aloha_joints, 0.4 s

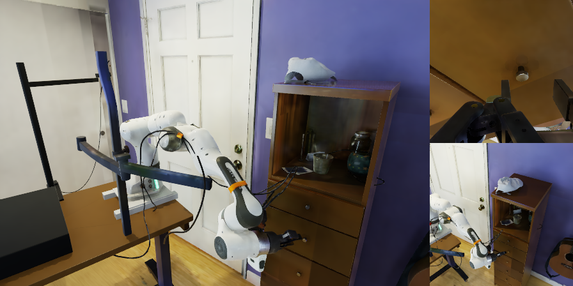R joints -80 73 -12 -63 98 105 -10, 758 263 -580, 17 95 -27, 56 14 82, 45. Camera 1202 -466 77, -75 58 -31, 61 79 0
[-1.393, 1.278, -0.208, -1.096, 1.711, 1.832, -0.178, 0.51]

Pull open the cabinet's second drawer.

[-1.358, 1.345, -0.200, -0.997, 1.724, 1.873, -0.139, 0.50]
